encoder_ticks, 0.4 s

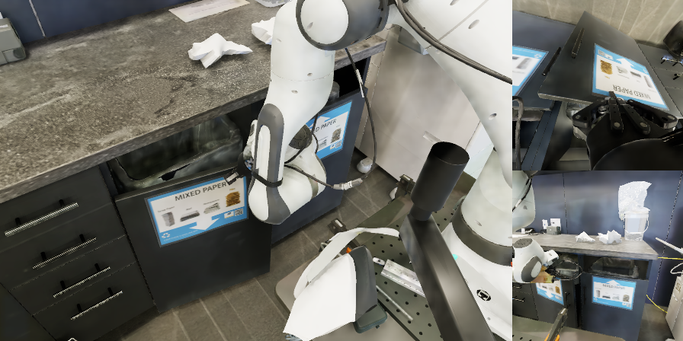R joints 20 57 4 -129 15 224 -5, 547 185 -193, 59 10 -80, -19 98 -1, 0. Camera -100 553 581, 58 -40 -71, -57 -82 0
2279,2700,2090,585,2219,4595,1995,0

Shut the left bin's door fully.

2269,2771,2070,679,2214,4651,2028,0
